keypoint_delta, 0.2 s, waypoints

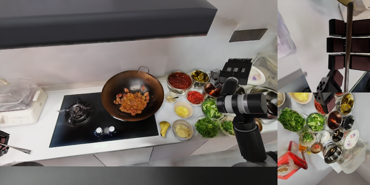R 501 558 512, -12 63 77, 99 3 13, 117, tips -38 85 166, 69 210 227, 65 238 202, 65 257 170. L -810 853 253, 84 46 28, 45 -31 -84, 0, tips -15 -102 153, -25 -90 114, -29 -105 87, -29 -125 64. Base. Camera 933, 0 79 62, 100 0 0

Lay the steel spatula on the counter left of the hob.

R500498499501500500500500500t500500500i499500500m500500500r500500500 L501518501502500494497504504t500500500i493482516m492480517r492481515 B500500500
